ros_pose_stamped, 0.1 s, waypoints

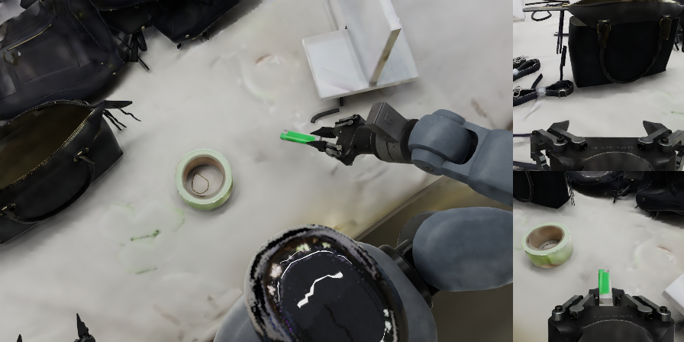R 307 -253 105, 58 37 -73, 51 -86 -3, 18. L 301 331 112, 79 -22 -57, -26 -96 1, 103. Camera 5 94 1455, 22 -16 -96, -58 -81 0
right_pose: {position: {x: 0.3070, y: -0.2533, z: 0.1045}, orientation: {x: -0.897, y: -0.242, z: -0.353, w: 0.110}}
right_gripper: {position: 0.0177}
left_pose: {position: {x: 0.3011, y: 0.3312, z: 0.1118}, orientation: {x: 0.878, y: -0.114, z: 0.459, w: 0.068}}
left_gripper: {position: 0.1032}

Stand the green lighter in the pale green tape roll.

right_pose: {position: {x: 0.3153, y: -0.2143, z: 0.1188}, orientation: {x: -0.912, y: -0.246, z: -0.313, w: 0.096}}
right_gripper: {position: 0.0000}
